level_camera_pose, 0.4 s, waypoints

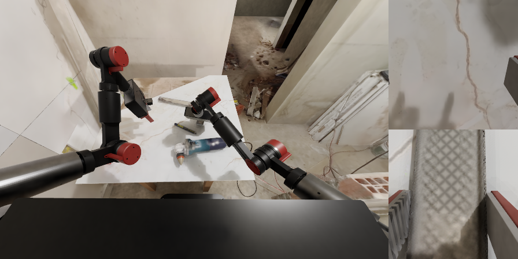R 46 608 499, 13 85 51, 97 -1 -23, 41. L -216 496 433, 25 96 9, 34 0 -94, 70. Base. Head 0 56. Camera 643, 1 82 57, 100 -1 0
R511652375513585551597499477041 L446624358525596509534500406070 B500500500 E500500

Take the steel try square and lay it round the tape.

R492634355489585552599503516000
